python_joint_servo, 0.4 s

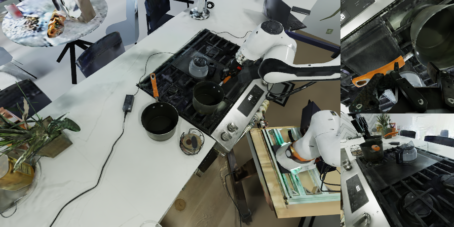R joints -11 -20 -25 -128 -17 123 46, 397 -341 207, 13 -23 -96, 96 28 7, 58. Camera 724 268 893, -2 -51 -86, -100 5 0
arm.servo_j([-0.189, -0.350, -0.436, -2.227, -0.297, 2.143, 0.805])
arm.gripper.move(0.058)

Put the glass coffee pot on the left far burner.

arm.servo_j([-0.123, -0.153, -0.632, -1.992, -0.092, 2.065, 0.179])
